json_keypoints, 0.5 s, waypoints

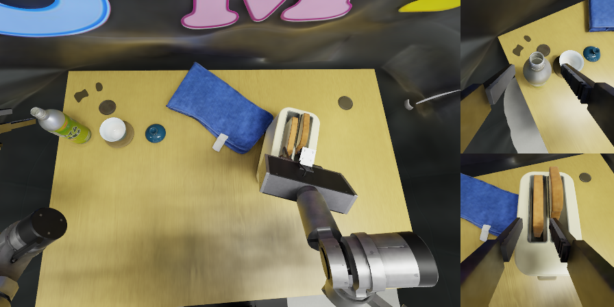R 417 -116 232, 61 -19 -77, -30 -96 0, 31. L 533 541 227, 53 -25 -81, -43 -90 -1, 56. Camera 303 73 731, 23 -7 -97, -5 -100 6
{"right": {"points": [344.6, -93.8, 324.8, 424.9, -92.0, 232.1, 409.8, -141.0, 232.2]}, "left": {"points": [469.2, 571.1, 323.9, 516.8, 506.4, 227.0, 549.9, 574.9, 227.4]}}

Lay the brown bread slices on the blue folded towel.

{"right": {"points": [362.9, -102.4, 286.2, 444.6, -100.2, 194.9, 429.9, -147.9, 194.2]}, "left": {"points": [469.2, 571.1, 323.9, 516.7, 506.2, 227.0, 550.0, 575.0, 227.3]}}
